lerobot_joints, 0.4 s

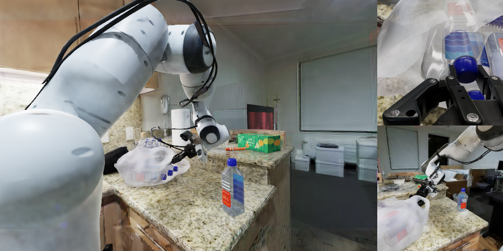R joints -12 34 23 -104 47 105 46, 516 289 98, -42 78 -46, 88 48 1, 31. Camera -48 -280 319, 80 60 -4, 60 -80 -4
{"j1.pos": -12.1, "j2.pos": 34.5, "j3.pos": 23.2, "j4.pos": -104.4, "j5.pos": 47.4, "j6.pos": 104.8, "j7.pos": 45.7, "grip.pos": 34}

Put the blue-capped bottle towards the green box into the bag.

{"j1.pos": -12.7, "j2.pos": 34.0, "j3.pos": 23.9, "j4.pos": -104.6, "j5.pos": 47.3, "j6.pos": 104.7, "j7.pos": 46.3, "grip.pos": 62}
